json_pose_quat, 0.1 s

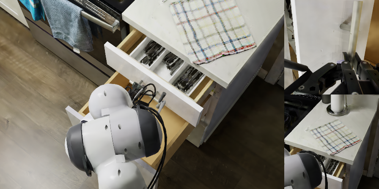R 638 -63 -139, 62 -57 -53, -40 36 -84, 13. Camera -57 0 1296, 43 -4 -90, -9 -100 0
{"arm": {"position": [0.638, -0.063, -0.139], "rotation": [0.191, -0.355, 0.801, -0.443], "gripper": 0.013}}

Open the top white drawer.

{"arm": {"position": [0.605, -0.034, -0.140], "rotation": [0.189, -0.349, 0.807, -0.438], "gripper": 0.000}}
